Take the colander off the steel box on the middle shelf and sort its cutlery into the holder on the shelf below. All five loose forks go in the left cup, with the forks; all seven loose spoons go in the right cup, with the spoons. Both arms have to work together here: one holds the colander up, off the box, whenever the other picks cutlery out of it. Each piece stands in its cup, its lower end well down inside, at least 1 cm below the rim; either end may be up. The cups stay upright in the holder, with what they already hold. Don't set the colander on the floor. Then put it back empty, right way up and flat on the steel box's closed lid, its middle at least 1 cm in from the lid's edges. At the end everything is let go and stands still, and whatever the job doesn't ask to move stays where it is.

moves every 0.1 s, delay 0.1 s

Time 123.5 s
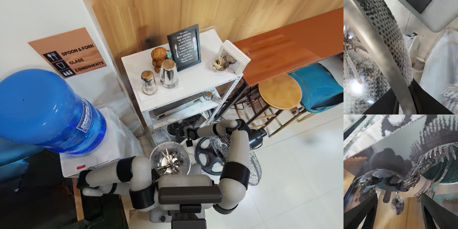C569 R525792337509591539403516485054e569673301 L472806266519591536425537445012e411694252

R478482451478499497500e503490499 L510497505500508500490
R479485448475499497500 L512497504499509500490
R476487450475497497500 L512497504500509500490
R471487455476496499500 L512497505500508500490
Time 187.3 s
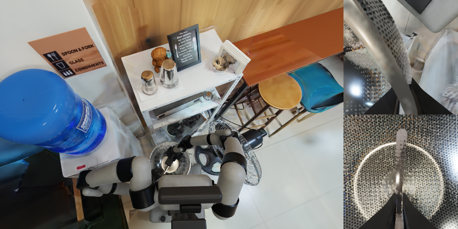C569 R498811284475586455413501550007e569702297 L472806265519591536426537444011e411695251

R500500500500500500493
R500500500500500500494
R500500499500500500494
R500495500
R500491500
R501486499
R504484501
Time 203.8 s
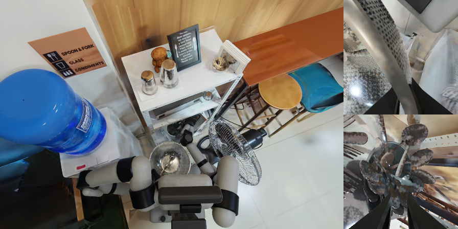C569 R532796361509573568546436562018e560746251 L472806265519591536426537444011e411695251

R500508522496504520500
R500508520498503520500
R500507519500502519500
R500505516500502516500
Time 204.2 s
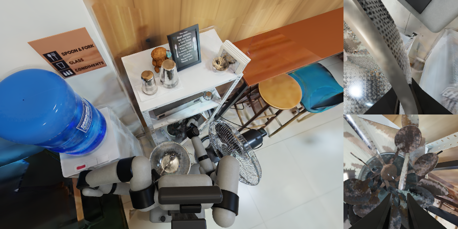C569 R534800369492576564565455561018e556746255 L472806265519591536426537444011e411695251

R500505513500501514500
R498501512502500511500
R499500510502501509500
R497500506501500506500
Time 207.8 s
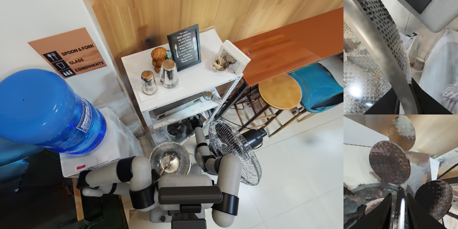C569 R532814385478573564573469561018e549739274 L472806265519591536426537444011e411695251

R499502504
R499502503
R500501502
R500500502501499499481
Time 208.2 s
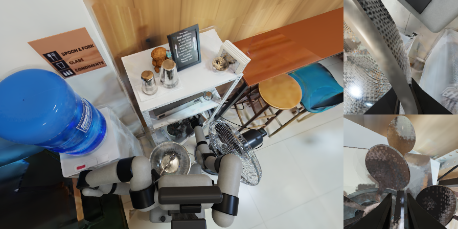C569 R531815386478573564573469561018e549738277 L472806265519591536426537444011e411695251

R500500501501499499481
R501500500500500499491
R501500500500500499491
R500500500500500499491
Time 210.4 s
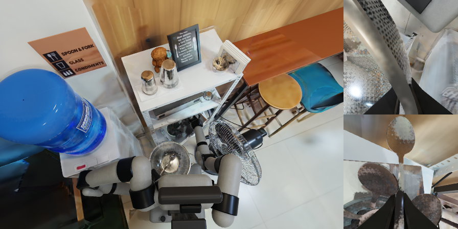C569 R530811388476568569573466559009e549738275 L472806265519591536426537444011e411695251

R501503497
R501502498
hold
hold
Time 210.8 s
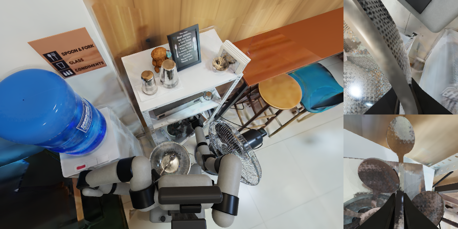C569 R531811388475568569574467559009e549739275 L472806265519591536426537444011e411695251

R502494500501501499491
R504488499502501498491
R506485497503502496491
R504486495503501495491
R504487494503501493491
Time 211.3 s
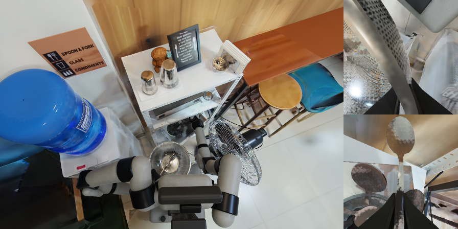C569 R533806388479565573574463556009e550741271 L472806265519591536426537444011e411695251

R506486494503501492491
R502485494504501491491
R500486494504500490491
R496490492503499489491
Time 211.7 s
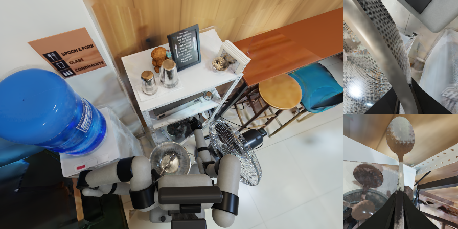C569 R533799386486563576570452553009e551743266 L472806265519591536426537444011e411695251

R495492491502498489491
R490493489502497488491
R488494488502496487491
R482494484501495486491
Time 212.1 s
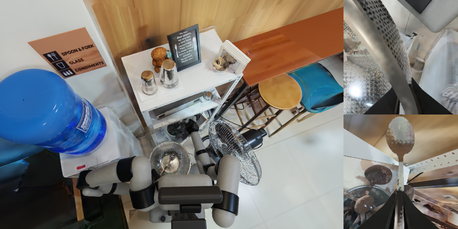C569 R529796382492562578560440554009e552744262 L472806265519591536426537444011e411695251

R481494480501495485491
R477492474501493485491
R477492470500492485491
R479491463500491485491
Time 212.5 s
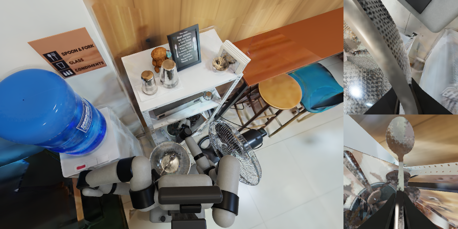C569 R520793373497562579541429557009e554745258 L472806265519591536426537444011e411695251

R481490459501490486491
R486491455502489489491 L500500501
R491491452503488490491 L501500501500499500490
R498491451504487493491 L503500502500496500490
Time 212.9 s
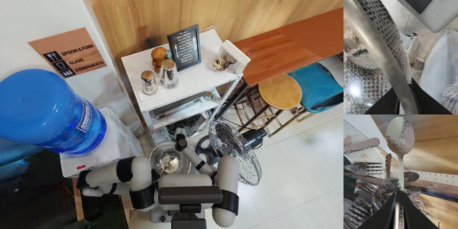C569 R511788356495559580519422559009e563744250 L472806265519591536426537444011e411695251

R500492450505486496491 L505499503500494500490
R503491451505485498491 L507499505500492500490
R500490450504485501491 L508499505500491500490
R498490452502486507491 L509498506500490500490
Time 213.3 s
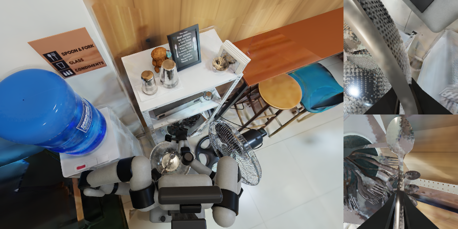C569 R511783336481554582505417556009e579740239 L474805266516591538430537439011e412697251

R494492452499486511491 L509498505500490500490
R493494458496488513491 L508499505500491500490
R493494466494491514491 L506500504499492500490
R491496473492495515491 L504500503499494500490
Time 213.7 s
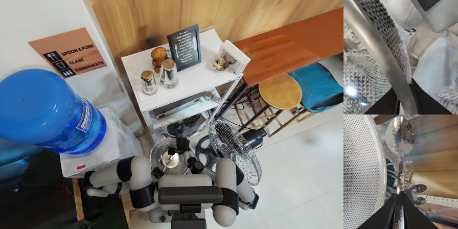C569 R507780318456552574508421560009e593731232 L477805268511591539439537431011e413701251

R490500476490497515491e514488502 L503499503500496500490
R493505481488499513491e510491505
R494506484487501511491
R496507489487503510491
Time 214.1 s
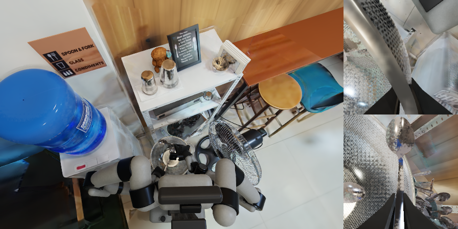C569 R504782307443554563521436574009e598727231 L478804269510591539441537428011e414703251

R498511491486505509491
R499516489485506507491e499501503
R499518489485507506491e499501505
R503517493486507503491
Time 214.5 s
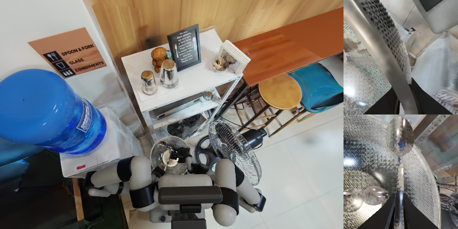C569 R503787302441559554533457584009e598727230 L478804269510591539442537428011e414703251

R503514498487508502491
R501513496487508502491
R502513496487509501491
R501513493486509500491e493506503
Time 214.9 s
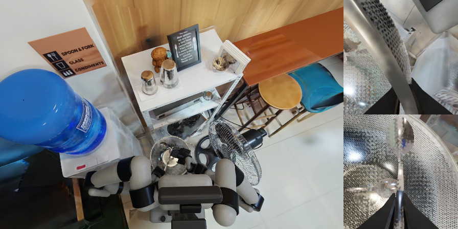C569 R505793299445568548543474586009e596729230 L478804269509591539442537428011e414703251

R500510494487508500491e494506506
R501507498490508499491
R502506498490508498491
R500505495490508497491
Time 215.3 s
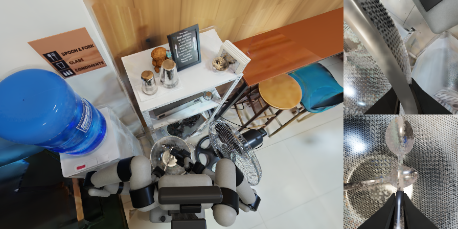C569 R505798295451578539552490585009e593731230 L478804269509591539442537428011e414703251

R501503497491509497491
R499500496492509497491
R499499495492508497491e485509499
R498497497494506497491e487508500
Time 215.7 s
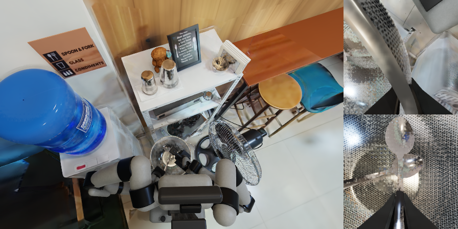C569 R507800293460585533561498579009e587735228 L478804269509591539442537428011e414703251

R499496500496505497491
R497496501498503499491
R497497501
R498498500
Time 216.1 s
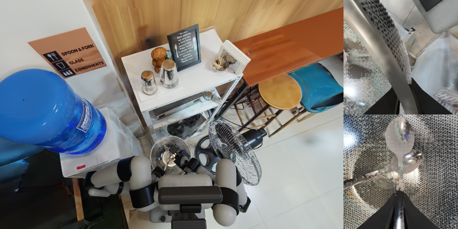C569 R507800292465588531565499576009e584737228 L478804269509591539442537428011e414703251

R498499500
R498498500
R498498500
R498499500
hold
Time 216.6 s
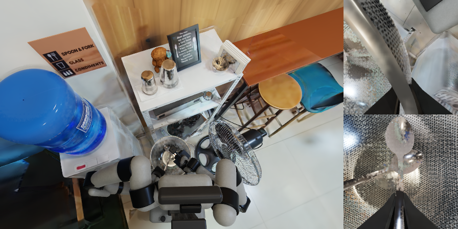C569 R507800292465588531565500576009e583737228 L478804269509591539442537428011e414703251

hold
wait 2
R502504497501500499491
R504508495502500497491
R505511493502500497491
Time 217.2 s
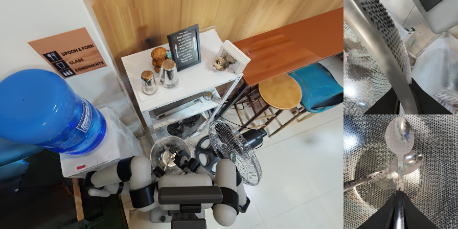C569 R506800292465588532566499575009e583738227 L478804269509591539442537428011e414703251

R506512493503500496491
R507510495502499496491
R506509495501499497491
R504505499501500498514e497500492
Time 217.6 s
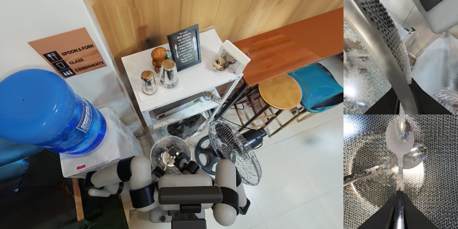C569 R507803290468589534566495575009e583737225 L478804269509591539442537428011e414703251

R503503499501500498510e497500493
R500502497500499500508
R502500503
R503501503
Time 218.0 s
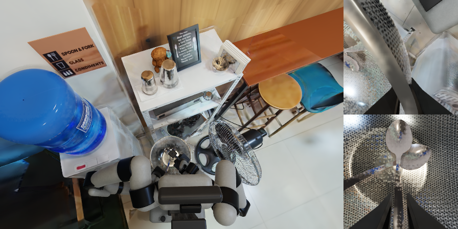C569 R508804288469589534566494575018e582737224 L478804269509592539442537427011e414703251

R502500503
R501499509502500499500
R501497516
R499493523503501498500
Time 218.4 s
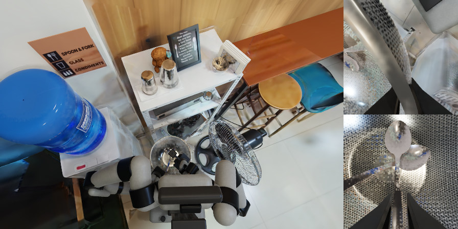C569 R508804289469589534565493575018e582738224 L478804269509592539442537427011e414703251

R499489529505501497500
R498482534507502496500
R496477535508502496500e483509513
R496470540510504495500e479510513
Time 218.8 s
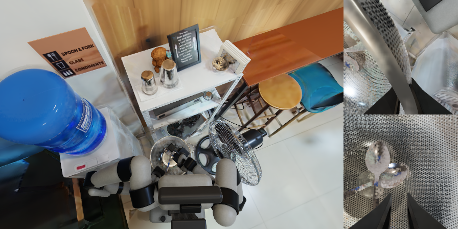C569 R507799301474587541567485573018e578740230 L478804269509592539442537427011e414703251

R495465539510505496500
R501463542512507497500 L498501499500503500490
R510464545514508496500 L496501497500505500490
R524486538510507497500 L490502494500511500490
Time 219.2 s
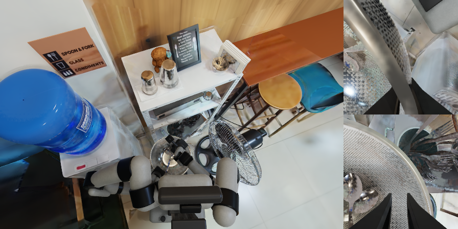C569 R506787316482582555571471565018e572743234 L478805269510592539441537428011e413702251

R536504533508506498500e502501493 L485502493501515500490
R542521526504504500500e505500487 L483503493501515501490
R536532514499502502500 L486502495501513500490
R532534518497502504500 L492500497501509500490
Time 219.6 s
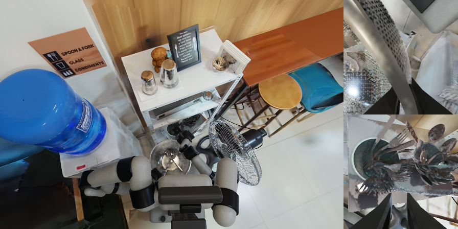C569 R520787332488574566575464554018e571744235 L473806266516592536430537439011e412697251

R528528527497502506500 L496499498501506500490
R518517539497503509500 L498500498500503500490
R507506548497503511500 L498500498
R499494553498503511500
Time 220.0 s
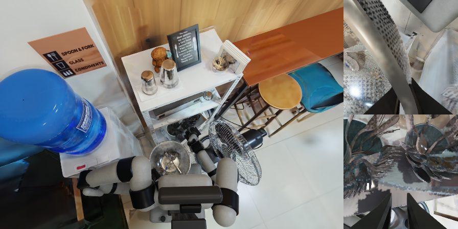C569 R530799342484578561580474554018e571745238 L472806266518591536427537443011e411695251

R496493550498503510500
R494499540498503510500
R495502534498502510500
R495506524498501508500
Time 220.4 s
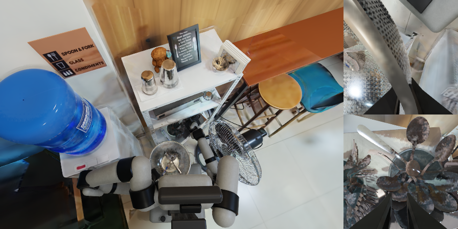C569 R529800361475577558585489551018e565745253 L472806266519591536426537443011e411695251

R497507519498501507500
R497504510499501504500
R499500505
R499498503
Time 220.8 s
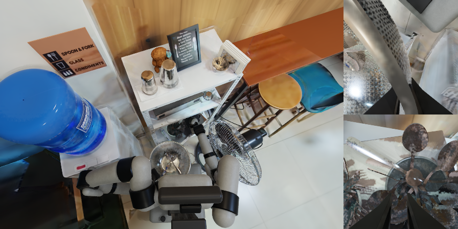C569 R528802365472577557586494551018e562745257 L472806266519591536426537444011e411695251

R499498502
R499499502
R500498502
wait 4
R503498498502500497500
R506496496504501494500
R511494492506502490500
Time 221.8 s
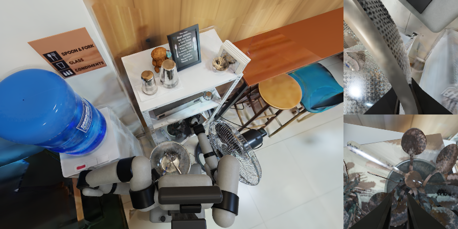C569 R528800366473576559586492550018e562745257 L472806266519591536426537444011e411695251

R512497485506501487500
R514500478507500484500
R516497476509500481500
R515496470509497479500
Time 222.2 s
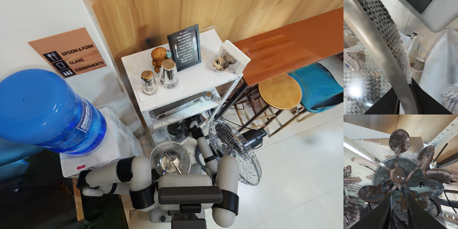C569 R533796363488571569584470546018e565745251 L472806266519591536426537444011e411695251

R512495466508495479500
R512495462508492479500
R510496460507490479500
R508498458505488479500
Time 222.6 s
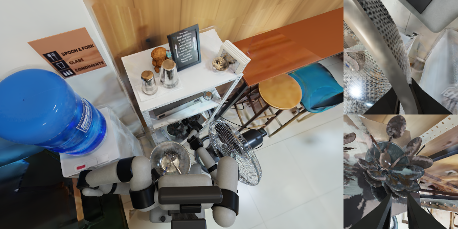C569 R537792351501562578567442546018e574743242 L472806266519591536426537444011e411695251

R506496458503486480500
R506495458502485480500e531481479
R506495459502485480500e530479482
R502498456499484482500
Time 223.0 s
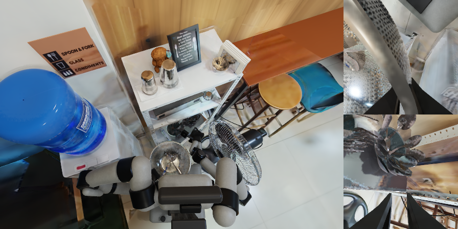C569 R539788334501555583535422552018e589735235 L472806266519591536426537444011e411695251

R503496458498483482500
R507493462498483482500
R506492463497484482500
R508488468498484481500
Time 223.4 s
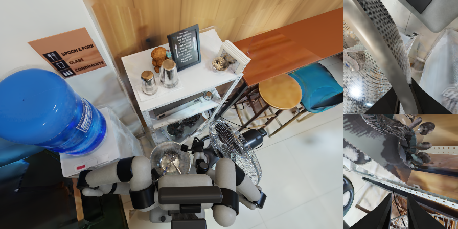C569 R540787319495558581507419558018e600725234 L472806266519591536426537444011e411695251

R508487470499483482500
R511486473499484482500
R512486474498485482500
R512485478499487484500e514465519
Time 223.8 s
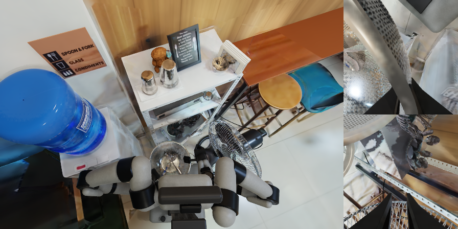C569 R542782306490561578473423557018e609712238 L472806266519591536426537444011e411695251

R512486482499489485500e511468518
R513488491501491487500
R512489493501493489500
R507495493500496494500
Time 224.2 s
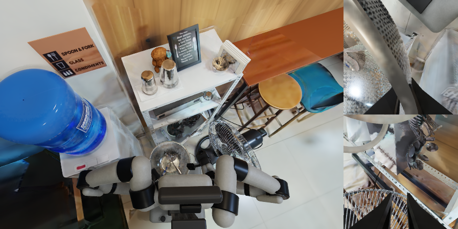C569 R545777299490564577452430552018e613701243 L472806266519591536426537444011e411695251

R504499497
R502499500
R502499500
R502499500
R502499500
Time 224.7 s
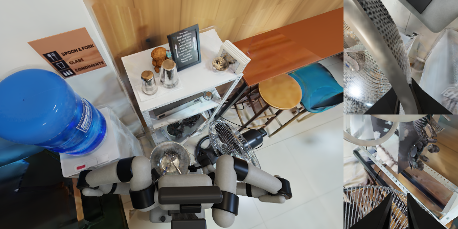C569 R546777297490565576448432552018e614698244 L472806266519591536426537444011e411695251

hold
hold
hold
R499500500e500500501
R496500502498498499500e500497504
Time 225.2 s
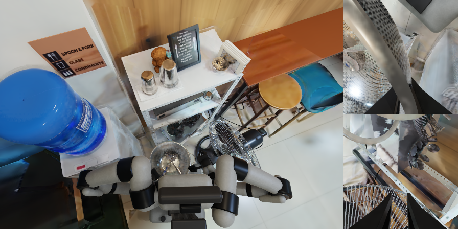C569 R546777297490564576448432551018e614698244 L472806266519591536426537444011e411695251

R492499506497495499500e501494508
R489499507495493499500e501490511
R487498508494491498500e501487514
R485498507492489497500e500484516
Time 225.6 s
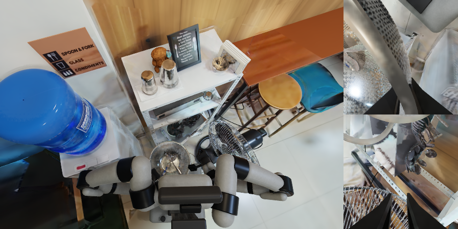C569 R544776299486568572443435550018e614694247 L472806266519591536426537444011e411695251

R485496506492488496500e500481517
R486494504492487495500e499478516
R488494501492486494500e499476515
R492494499492486492500e498474514
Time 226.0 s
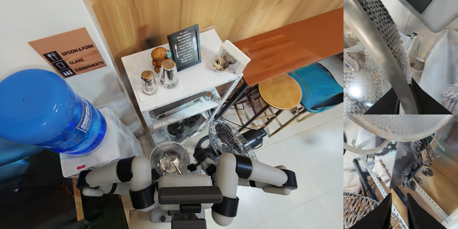C569 R538774299478577560430444546018e614686253 L472806266519591536426537444011e411695251

R496495496492486491500e497473512
R499494494493486490500e497473510
R503495492494487489500e496474508
R506496492494489489500e496476506
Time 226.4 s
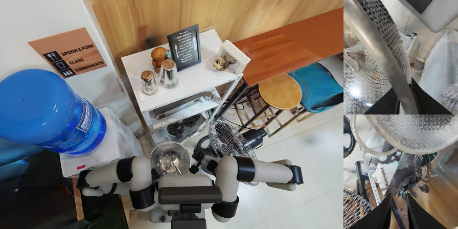C569 R536772296478586547416459536018e613675257 L472806266519591536426537444011e411695251

R507496493495490490500e496479503
R507497493496492492500e497483502
R507499493496494493500e497487501
R505500496497496495500e498493501
